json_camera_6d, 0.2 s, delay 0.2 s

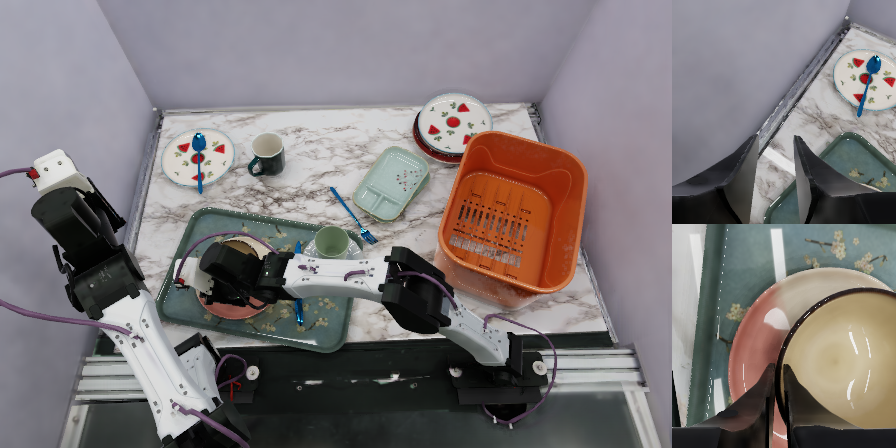R -245 152 924, -69 22 69, 4 -94 34, 6. L -431 -28 731, -57 -54 62, 81 -52 29, 28. Camera 948, -1 -49 -87
{"right": {"position": [-0.245, 0.152, 0.924], "rotation": [-0.721, -0.260, -0.642, 0.038, -0.940, 0.339], "gripper": 0.006}, "left": {"position": [-0.431, -0.028, 0.731], "rotation": [-0.166, -0.662, -0.731, 0.806, -0.519, 0.286], "gripper": 0.028}}

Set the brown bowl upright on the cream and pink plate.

{"right": {"position": [-0.237, 0.169, 0.946], "rotation": [-0.761, -0.261, -0.593, 0.035, -0.931, 0.364], "gripper": 0.032}, "left": {"position": [-0.431, -0.028, 0.731], "rotation": [-0.166, -0.662, -0.731, 0.806, -0.518, 0.286], "gripper": 0.028}}
